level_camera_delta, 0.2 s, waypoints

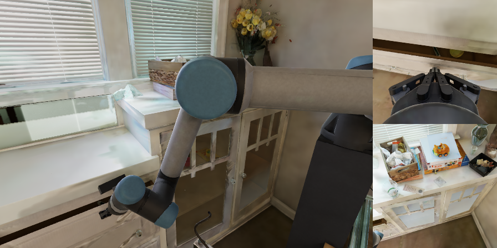R -277 586 554, -43 77 46, 73 0 69, 1. Camera 637, 0 38 93, 100 0 0

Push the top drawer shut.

R485499527504501503499
